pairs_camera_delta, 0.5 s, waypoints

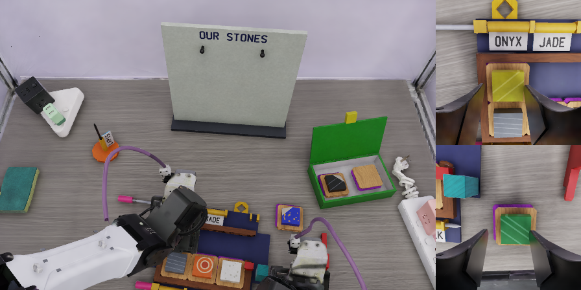R 139 304 771, 1 -2 100, 100 8 -1, 51. L -83 189 851, 11 -4 99, 99 12 -10, 48. Camera 861, 1 -54 -84

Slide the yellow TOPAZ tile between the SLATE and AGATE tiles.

R: position x=+5 y=+0 z=-1 rotation rx=+0.6 ry=+0.8 rz=-0.9 grip=+1 | L: position x=-4 y=+4 z=+1 rotation rx=-0.6 ry=-1.0 rz=+0.7 grip=-1
